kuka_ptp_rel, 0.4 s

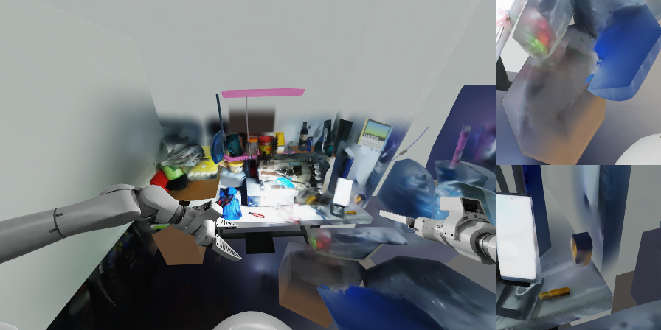R joints -95 -33 61 -139 78 -59 -23, 418 -553 230, 79 -25 -57, -30 -95 0, 119. L joints 33 82 33 -133 -46 32 -39, 385 73 133, 12 -68 -72, -98 -18 0, 119. Base. Camera 48 26 659, 87 0 -49, 0 -100 0

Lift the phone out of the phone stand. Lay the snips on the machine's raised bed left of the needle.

R: GRIP(118.9)
SET_base({forward 18.4, left 6.1, turn_left -0.09})
